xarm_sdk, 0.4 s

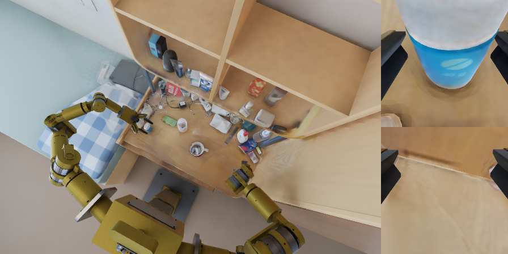R 384 -330 232, 5 -18 -98, 96 27 0, 67. L 395 308 62, 1 -68 -73, -100 -1 0, 63. Camera 255 -60 1500, 19 9 -98, 45 -89 1
right.set_servo_cartesian([384.3, -330.0, 232.2, -179.9, 10.4, 106.0])
right.set_gripper_position(626)
left.set_servo_cartesian([395.4, 307.6, 62.0, -179.8, -43.2, -89.7])
left.set_gripper_position(585)

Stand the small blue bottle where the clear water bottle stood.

right.set_servo_cartesian([384.2, -329.9, 232.3, -179.9, 10.4, 106.0])
right.set_gripper_position(643)
left.set_servo_cartesian([395.8, 320.2, 76.0, -180.0, -43.2, -89.7])
left.set_gripper_position(605)
